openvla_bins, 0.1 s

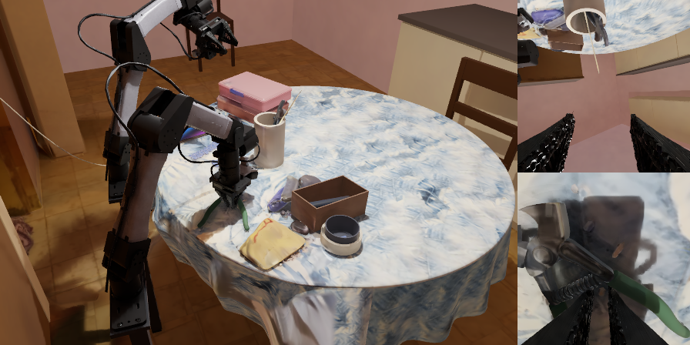R -79 90 1197, 1 81 58, 82 33 -47, 18. L -92 -390 1282, 80 59 -12, 53 -60 59, 60. Camera 770, 0 -82 -57

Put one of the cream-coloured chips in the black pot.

128 128 128 128 128 128 35 128 128 128 128 128 128 161
